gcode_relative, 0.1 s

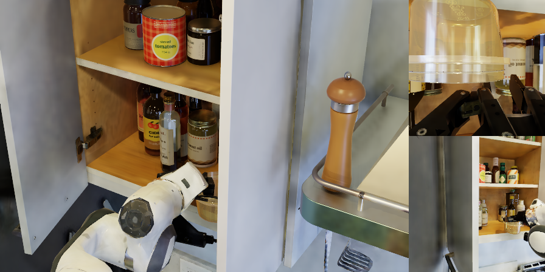R 630 -10 640, 95 2 -31, -2 100 0, 31. Camera -597 -506 1503, 81 32 -50, 36 -93 0

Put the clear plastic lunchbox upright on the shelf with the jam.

G91 G1 X0.3 Y0.1 Z-0.3 A0.0 B0.0 C0.0 S30.5
